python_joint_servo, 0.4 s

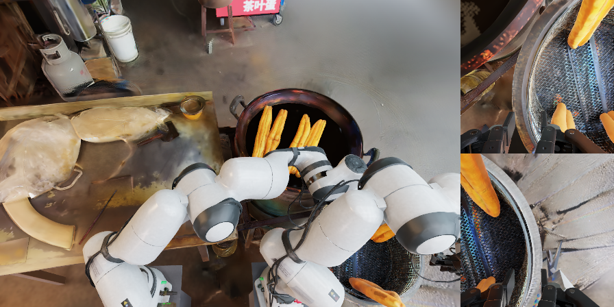R joints -48 26 -42 -119 32 133 -78, 31 -827 139, 10 1 -99, -53 -84 -6, 36. L joints -53 48 -22 -75 16 121 -46, 256 -455 144, -3 -5 -100, -52 -86 6, 35. Camera -116 -41 1182, 53 -3 -85, -3 -100 2
right.servo_j([-0.840, 0.455, -0.731, -2.077, 0.554, 2.328, -1.368])
right.gripper.move(0.036)
left.servo_j([-0.930, 0.838, -0.390, -1.316, 0.278, 2.118, -0.805])
left.gripper.move(0.035)

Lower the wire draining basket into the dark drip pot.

right.servo_j([-0.785, 0.335, -0.786, -2.103, 0.441, 2.259, -1.275])
right.gripper.move(0.035)
left.servo_j([-0.922, 0.784, -0.400, -1.307, 0.246, 2.037, -0.795])
left.gripper.move(0.036)
